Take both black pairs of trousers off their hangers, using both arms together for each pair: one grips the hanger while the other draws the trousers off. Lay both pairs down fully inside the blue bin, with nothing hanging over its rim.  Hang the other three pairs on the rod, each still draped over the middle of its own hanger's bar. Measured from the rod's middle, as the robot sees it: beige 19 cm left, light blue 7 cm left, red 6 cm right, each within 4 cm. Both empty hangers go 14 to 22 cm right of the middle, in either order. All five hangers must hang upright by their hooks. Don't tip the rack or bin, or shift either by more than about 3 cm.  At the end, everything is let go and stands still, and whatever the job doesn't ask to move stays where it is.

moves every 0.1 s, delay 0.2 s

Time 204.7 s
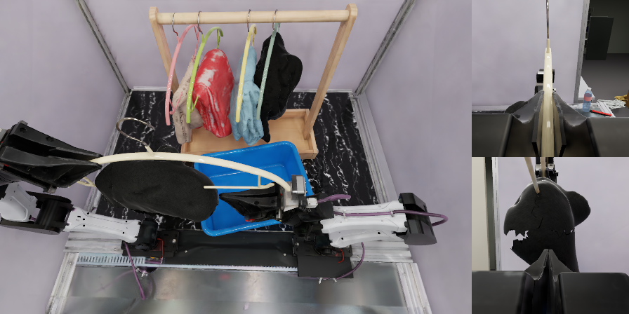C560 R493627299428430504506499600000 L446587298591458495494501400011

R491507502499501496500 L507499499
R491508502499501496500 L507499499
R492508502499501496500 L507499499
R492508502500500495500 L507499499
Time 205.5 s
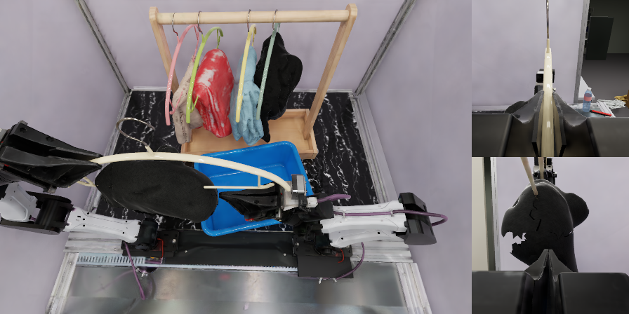C560 R493627300429430504507500600000 L446587298591458495494501400011

R492508501500500495500 L507499499
R499505502500500497514 L507499499
R506502503500500499508 L507499499
R515499504500500501539 L507499499
R521498504500499503529 L507499499
R526495505500499505524 L506499499
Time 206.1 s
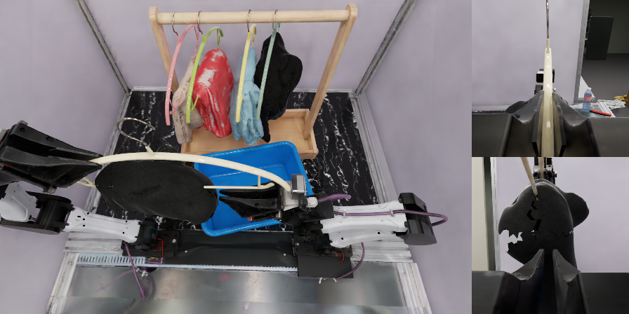C560 R494627300428431505507500600016 L446587298591458495494501400011

R528494504500499506500
R521494501499498505500 L494502499
R515496499499498504500 L489501499
R508499499499498503500 L489500500
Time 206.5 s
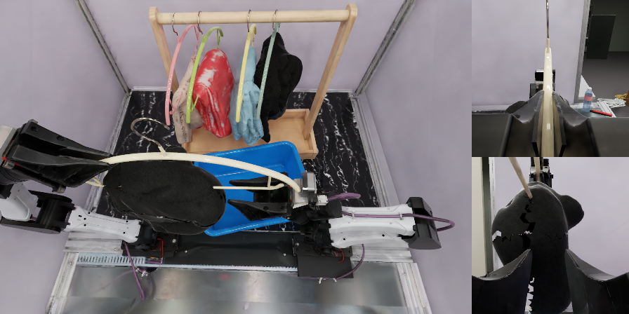C560 R499626301430429505508499600039 L451586298591459495494501400011

R505502499 L489500500
R505501500500498502500 L492501500
R506501500500498502500 L496502500
R506499499500498503500 L499502500
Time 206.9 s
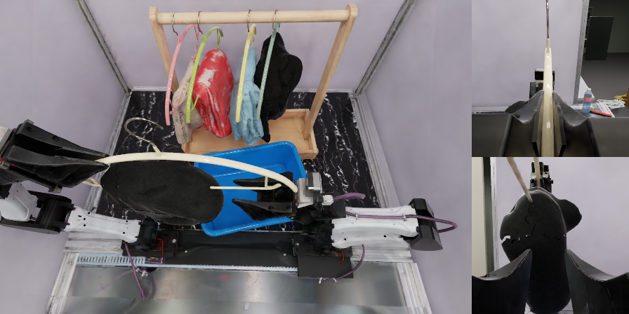C560 R500625301430429505508500600039 L448586298590458494494501400011

R507496499500499504500 L501503501
R507494499500499504500 L501502501
R506494499500500503500
R504496500
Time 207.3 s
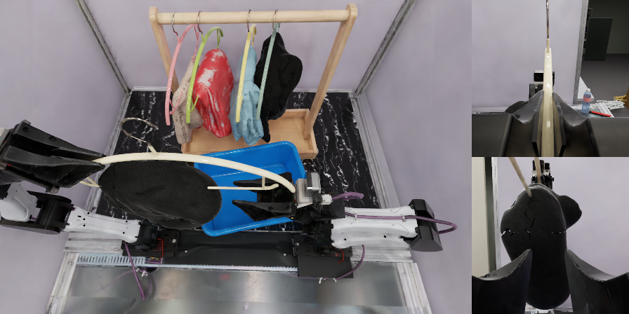C560 R501626301431428504506500600039 L448586298591458494494501400011

hold
hold
R497502501
R497502501
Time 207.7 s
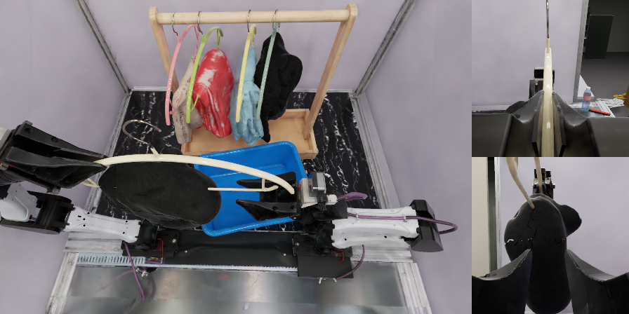C560 R502625301432426504506500600039 L448587298591459494494501400011

R497502501
R497502501
R498501500
hold
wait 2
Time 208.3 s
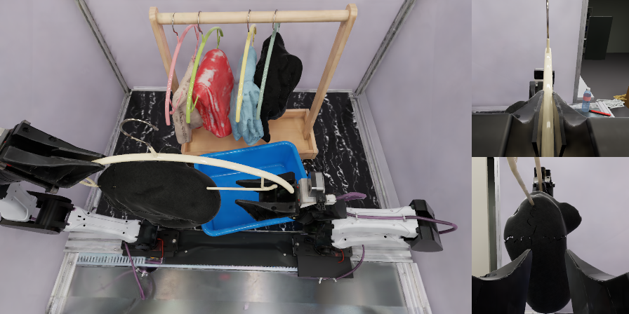C560 R502625301432427504506500600039 L448586298591458494494501400011

hold
hold
hold
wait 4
R501498501
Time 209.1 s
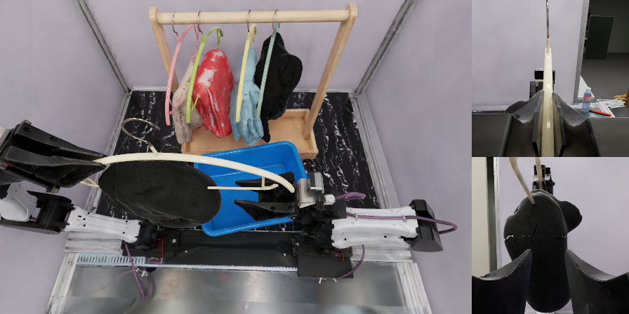C560 R502626301431428504506500600039 L448586298591459494494500400011

R501498501
R498497500
R496496499500501502500
R494495499
R494494500500501503500
R495491499500500504500
R498487498500500505500
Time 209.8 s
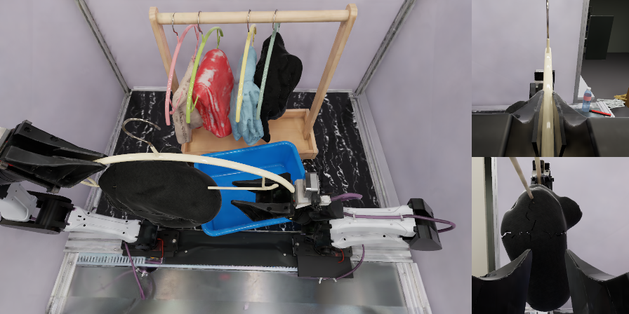C560 R499628301429430505507500600039 L448586298591459494494500400011

R498487498500499505500
R497488498500499505500
R496489499500499505500
R495489499500499504500
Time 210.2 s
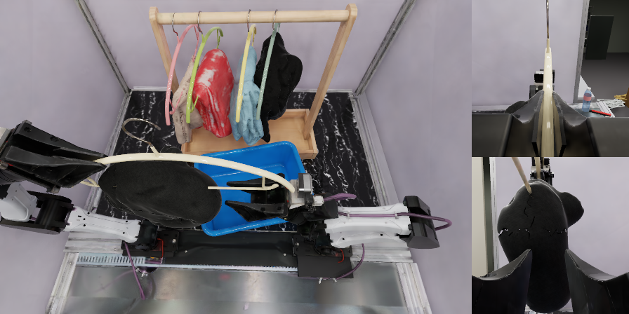C560 R496628301429429505507500600039 L448586298591459494494500400011

R497489498500499504500
R498489498500499504500
R498490498500499503500
R496491498
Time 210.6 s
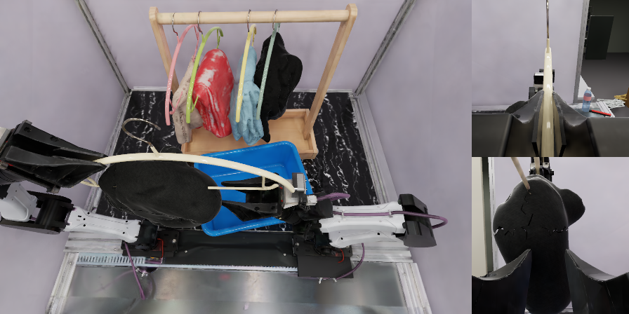C560 R493628302429430505507500600039 L448586298591459494494500400011

R495492498
R494493498500499502500
R494493498
R495493497500499501500
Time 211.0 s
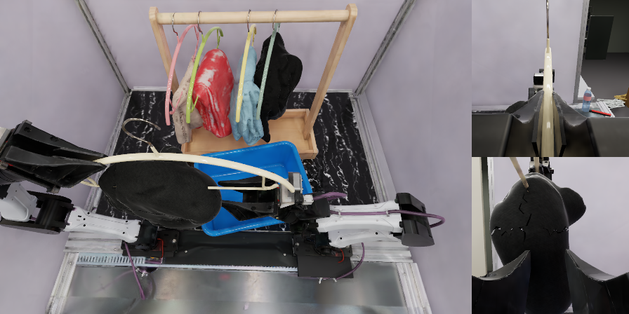C560 R491629302428430505507500600039 L448586298591459494494500400011

R495493497
R495495497500499500500
R493498498
R493499498500500499500
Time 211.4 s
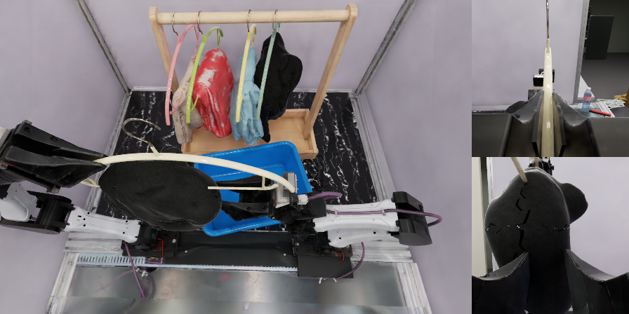C560 R489629302427431505507500600039 L448586298591459494494500400011

R492499498500500498500
R493498498
R493498499500499499500
R492499499500499499500
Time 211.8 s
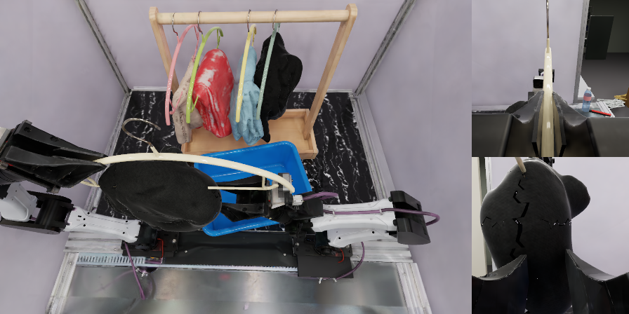C560 R487631302425434505507500600039 L448586298591459494494500400011

R493499499
R496497498
R498495498
R500493498500499501461
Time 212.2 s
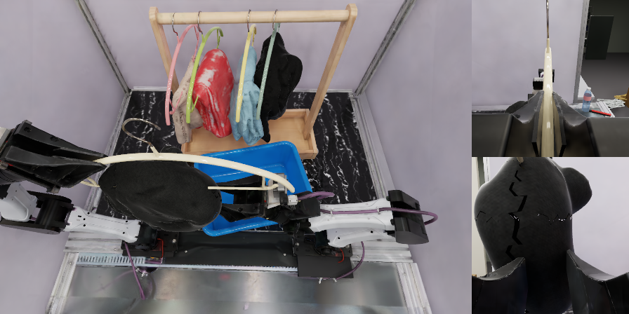C560 R485632302424435505507500600039 L448586298591459494494500400011

R500493498500499501461
R500493498500499501474
R500495500499500501491
R500497500500500501491
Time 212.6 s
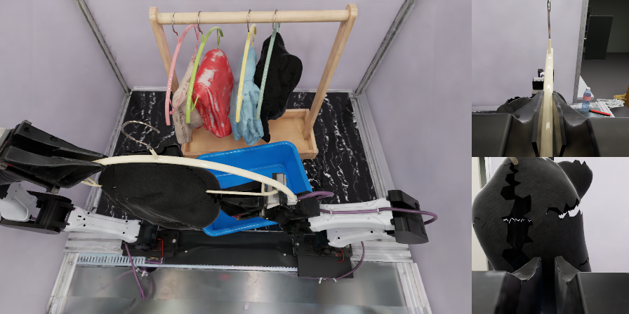C560 R485632302424435504506499600010 L448586298591458494494501400011

R500497500500500501491
R500498500
R500498500
L501502500
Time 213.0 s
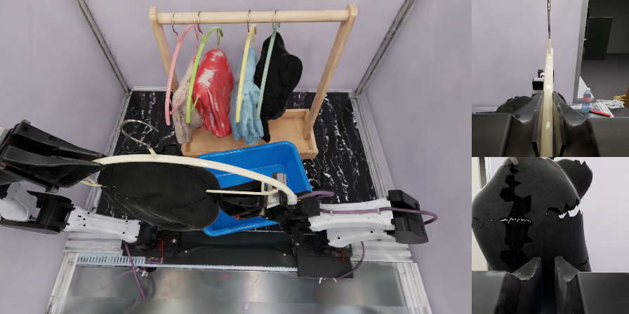C560 R485631302424435504506499600010 L448586298591458494494501400011

L501502500
L501502500
L501502500
R500500500 L501502500
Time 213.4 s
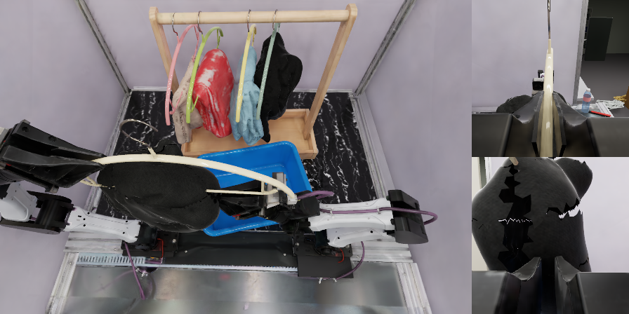C560 R485631302424435504506499600010 L448586298590458494494501400011

L501502500
L501502500
L501502500
L501502500
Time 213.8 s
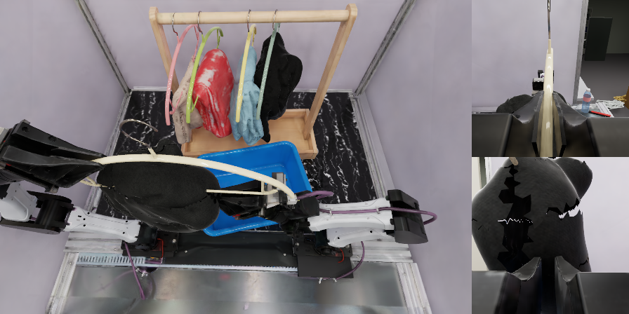C560 R485631302424435504506499600010 L448586298590458494494501400011

R502500502 L501502500
R504499504 L501502500
R506499507 L501502500
R508499507 L501502500
R509498509 L501502500
R509499507 L501502500
R510499506499499500491
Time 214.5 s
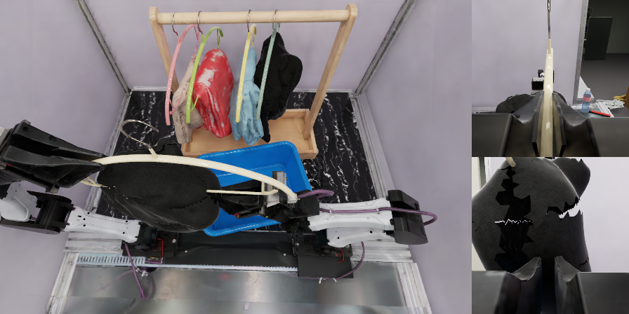C560 R485631303424435504507499600010 L448586298591458494494501400011

R510498506
R511498507 L498500500
R512499508 L498500500
R512499508 L498500500
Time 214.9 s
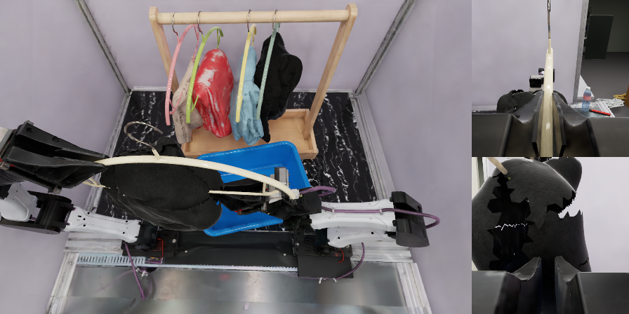C560 R486630305424435505507500600010 L449587298591459494494501400011

R510501505 L497500499
R509501505498499499491 L497500499
R509501506 L498500499
R510501508 L499501499
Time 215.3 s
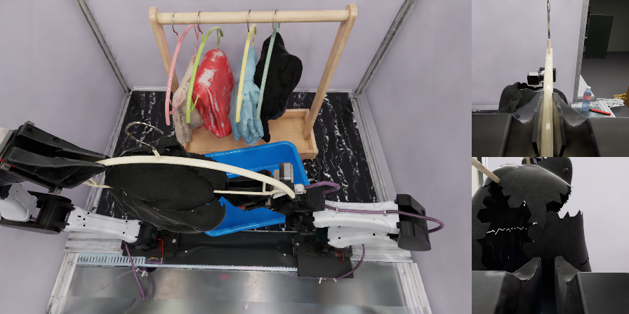C560 R488629307425434505507500600010 L448587298591459494494501400011

R511500509
R510500509 L500501499
R508502507
R507501507 L500501499
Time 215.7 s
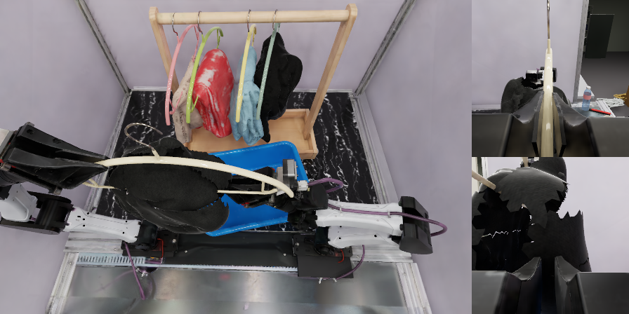C560 R490628308425434505506500600010 L448588298591459494494501400011

R507500507 L500501499
R508498508 L500502499
R509496508499501499491 L500502499
R509494509 L500502499
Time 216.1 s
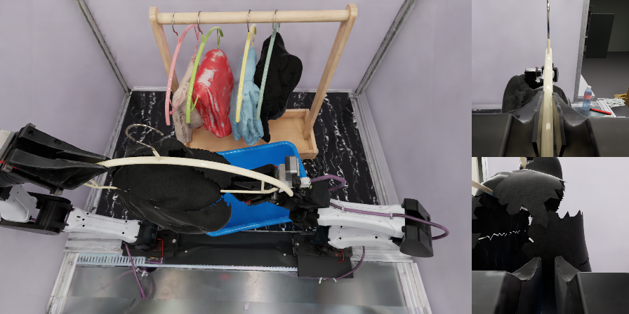C560 R492627309425434504506500600010 L448589298591459495494501400011

R508492508 L500503499500502499490
R508491508 L500504498
R507490508500501500491 L500505498
R507490508 L500505498
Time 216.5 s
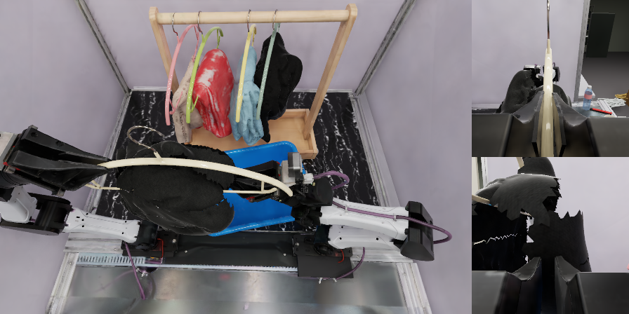C560 R493626311424435504506500600010 L448590298591459495494501400011

R507490508 L500505498
R507492506 L501503498
R507492507 L501504497
R508491508499502500491 L501506497
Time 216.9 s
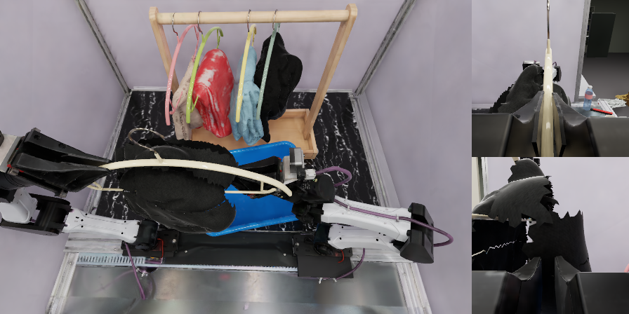C560 R493623312424435503506499600010 L448592299591458495495500400011

R508489509 L502508497500503500490
R509488509500503501491 L501508496500504501490
R509488510499504501491 L501508496500503501490
R509490509499504501491 L502506496500503501490
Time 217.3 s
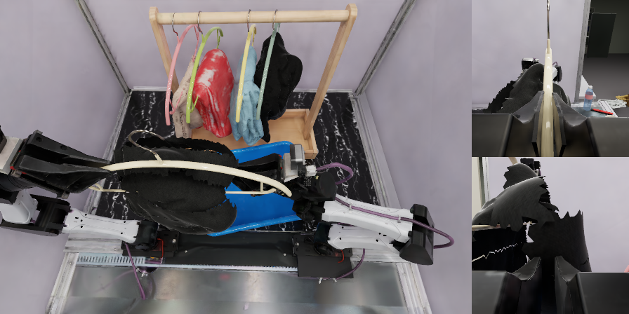C560 R493622312423436502504498600010 L448593299590458495495500400011

R510489511499505502491 L503508496500503501490
R511488513498505502491 L503509495500504501490
R511486514498506503491 L503511495500504502490
R511484516498506503491 L503511494500504502490
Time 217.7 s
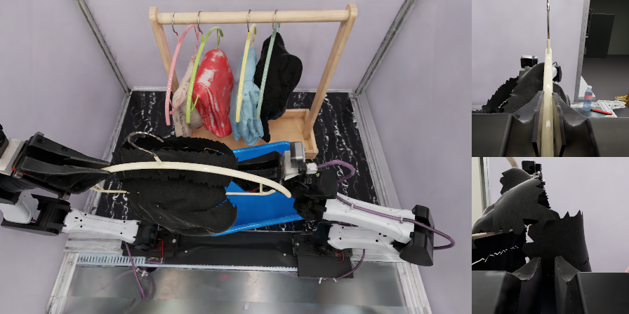C560 R493621312422437501504498600010 L447595299590457495495500400011

R512483517498507503491 L503512494500505502490
R512485517498507504491 L504511494500505503490
R512485518497508504491 L504512493500505503490
R513485520497509505491 L504513493500506504490
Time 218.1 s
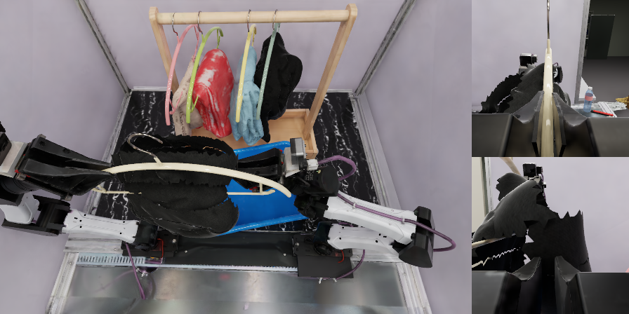C560 R494619313422438500502498600010 L447596299589455495494501400011

R513483522496510505491 L505515493500506504490
R514482523496510505491 L505516492500506504490
R513483523496510505491 L506516492500506504490
R511487520496509504491 L506513493500505504490
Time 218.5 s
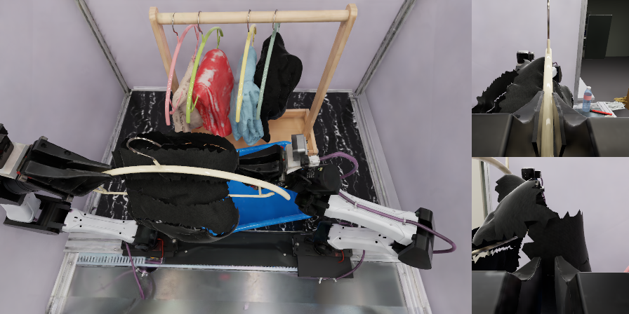C560 R495617315422437502504498600010 L447598298589455493492501400011

R511489518495508503491 L505511493500505504490
R510491518494508503491 L504510492500506503490
R511490519494508503491 L504511492500506503490
R512490519493508503491 L504512492500507503490
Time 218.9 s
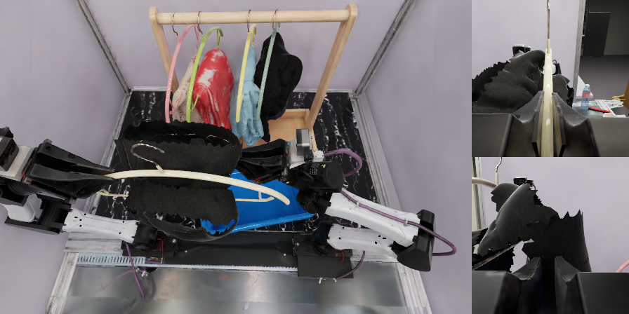C560 R496615317423436506508499600010 L447600298589456492492501400011

R512489518494507503491 L504511492500507503490
R512489515495506503491 L505510493500506504490
R515487516494507504491 L505511493500505504490
R517486517494508505491 L506512493500505505490
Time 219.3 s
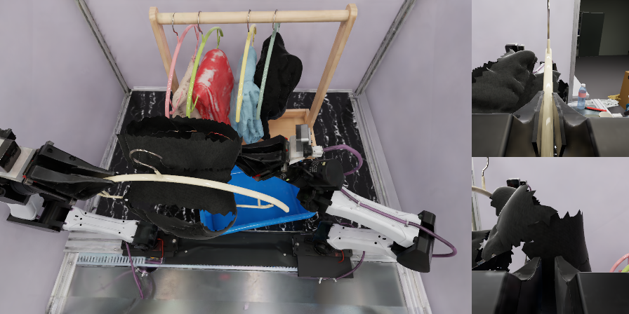C560 R496615320422438510510503599010 L446600297588455488488501401011

R518485518493509506491 L506513493500505505490
R519485519492510506491 L506512492500506505490
R520484520492510507491 L506513492500507505490
R518486518493510506491 L505511492500506504490
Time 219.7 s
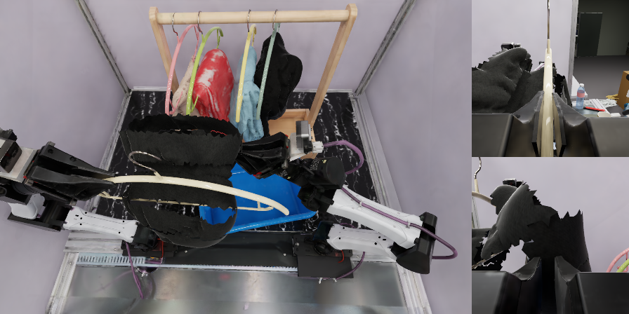C560 R496615321422439512511506599010 L447601297588455488487501401011

R518487518492509506491 L505511492500506504490
R517489516492508505491 L504510493500505504490
R518490515491507505491 L504509493500506504490
R518490515491507505491 L504509492500506504490
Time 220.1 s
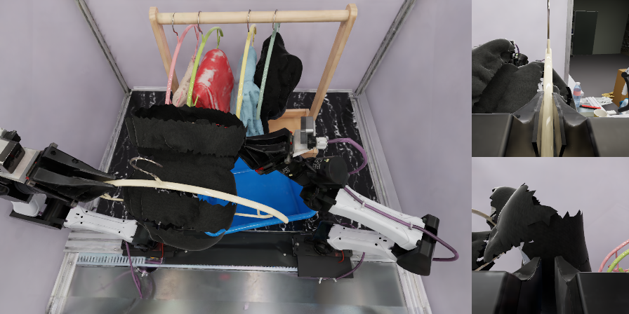C560 R498613325424438520516511598010 L447602296588455485484501401011

R518489514491506505491 L504510492500506504490
R516490510493505505491 L505510493500505504490
R517489512493505506491 L505510493500505504490
R519489512492506506491 L505509493500506504490
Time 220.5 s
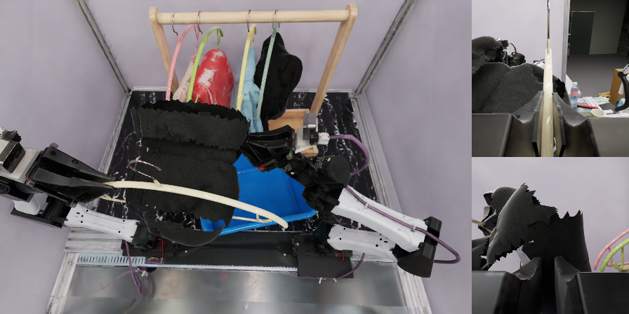C560 R500613327425440527519519596010 L446602296588455483482501402011

R520488514492506507491 L505509492500506504490
R520488513491507507491 L504509492500506504490
R520487512491506507491 L504509494501505504490
R518488509493505506491 L503508495501504503490
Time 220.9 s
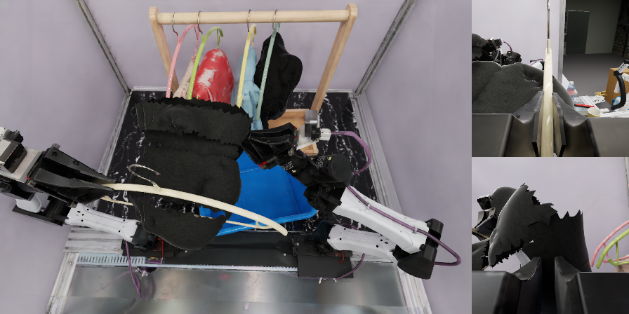C560 R502613330427440533522525594010 L447603294587456480478501402011

R517489508494504506491 L503507495501504503490
R518489507494503506491 L503507496501503503490
R518489507493503507491 L503507496501503503490
R520487507493503507491 L503507496501503503490
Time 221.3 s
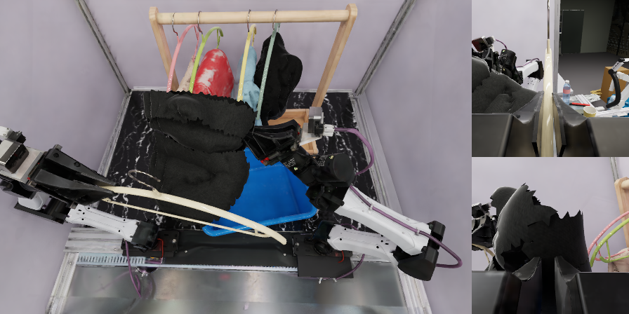C560 R503613333429442539526530592010 L447603294587456477475501403011

R521484505493503509491 L503507496501503503490
R520482501496502509491 L503507496501502503490
R519483501496501509491 L503507496501503503490
R519483501495502509491 L503507496501503503490
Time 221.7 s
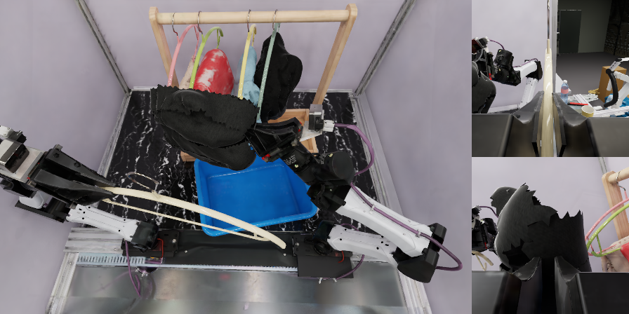C560 R505614336431445546529537588010 L446603293586456476473501404011

R520483503495502509491 L503507496500503503490
R522483504494503509491 L503507496500503503490
R522483504494503509492 L502506497500503503490
R520483501496502509491 L501504498500502502490
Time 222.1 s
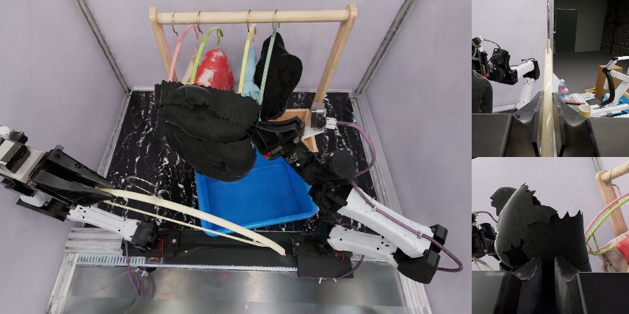C560 R506614338432446550531542586010 L447604292586456474471501404011

R517484498498501508491 L500503498
R515484496500500508491 L500503500
R514484496501500507491 L500503500
R514484495501500507491 L500503500
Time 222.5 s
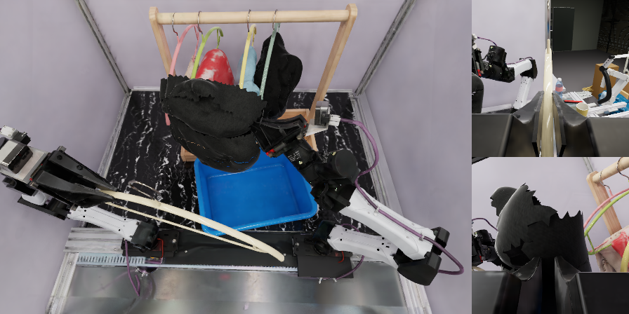C560 R508614340435448555532547582010 L447604291586457471469501405011

R514484495501500507491
R513484495501499507491
R509487495502499505491
R504492497501499503492
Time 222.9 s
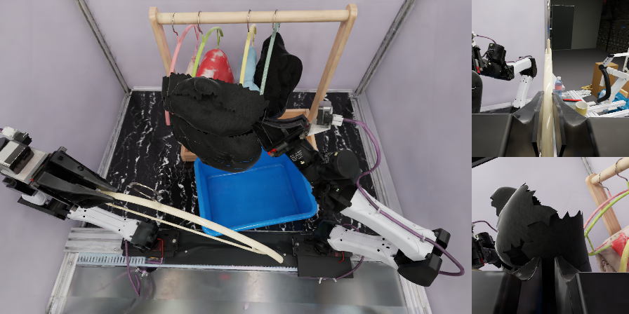C560 R510612339437446555531548582010 L447605291586458471468500405011

R500497498
R498500499
R498501499
R498501500
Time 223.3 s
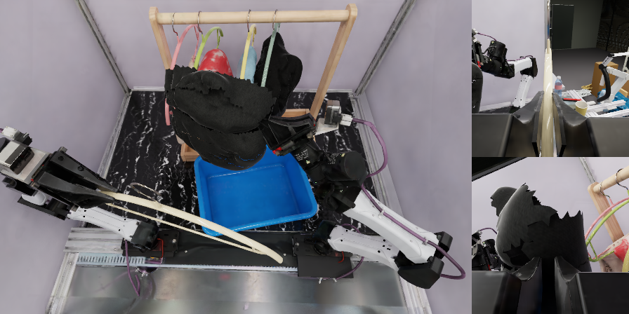C560 R512610339439443555529548582010 L447605291586458471468500405011

hold
R498501500
R498501500
R498501500
R498501501
R498501500
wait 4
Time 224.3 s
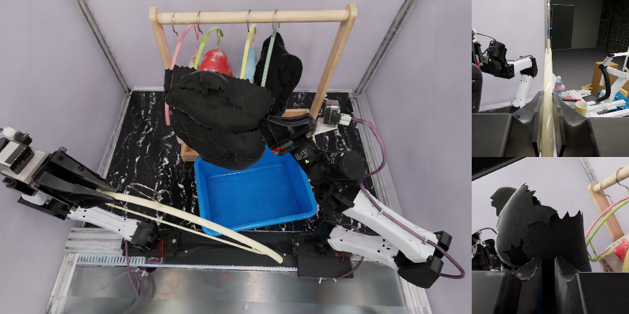C560 R511610339438444555529549582010 L447605291586458471468500405011

R501501495501494501491
R500503489501487501491
R505510487501480501491
R509517486499476500491
R514531488496473497491
R515542488493470493491
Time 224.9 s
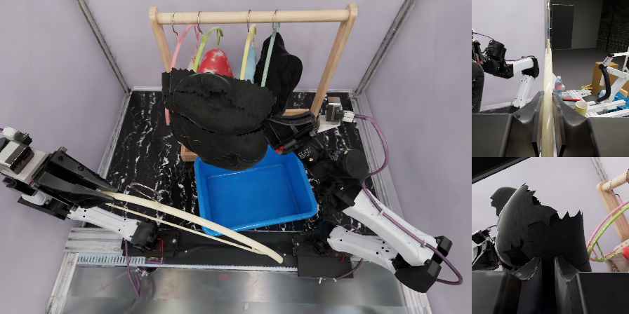C560 R513609338435442548522547586010 L447605291586458471468500405011

R516552491490470489491
R516559493487471486491
R514568498485473485491
R513575505483477485492
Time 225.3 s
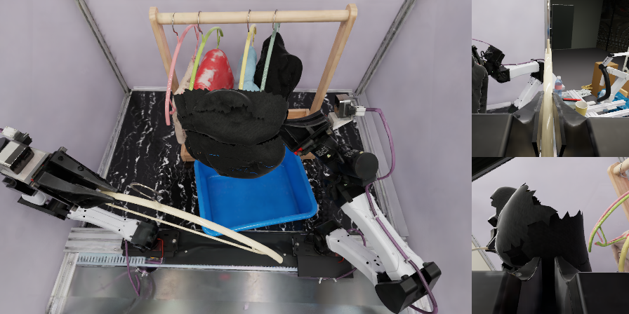C560 R522619338423447535506548587010 L447605291586458471468500405011

R508582512481483487492
R505585517481489489491
R502584517480495490491
R501580515482500491491
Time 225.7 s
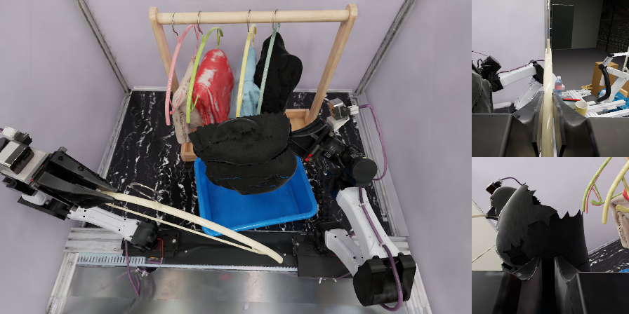C560 R526636341413460527500557582010 L447605291586458471468500405011

R500573516482503492491
R500572520481506492491
R500573524479508491491
R501576524477509490491
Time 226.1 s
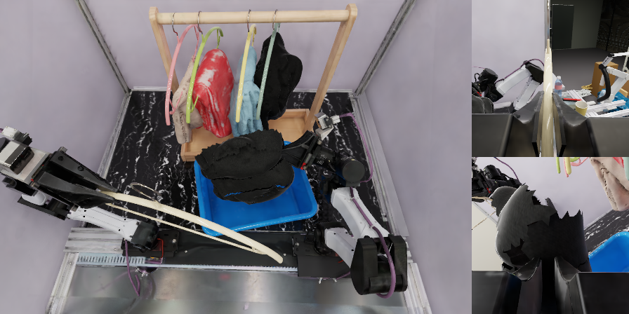C560 R526658344408473528503567574010 L447605291586458471468500405011

R501579522475510488491 L503498505500496499490
R501582521473510487491 L506497511500491498490
R501582517470511487491 L512497519500484497490
R502582515468512487491 L517496527499478496490
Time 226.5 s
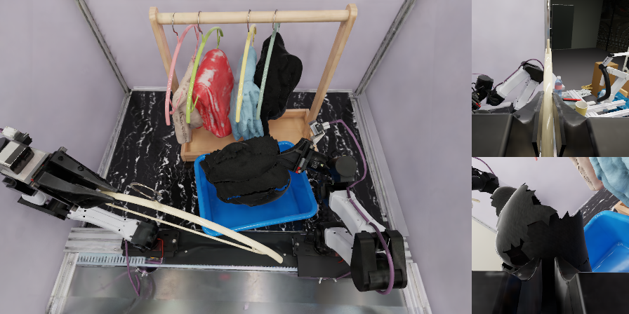C560 R526674348408486535513575565010 L447605292586458472469500405011

R502578511469513487491 L524498533500473496490
R502574507470513487491 L529498537500470495490
R503570506473513486491 L528497538500469495490
R503568505475514485491 L527495539501469494490
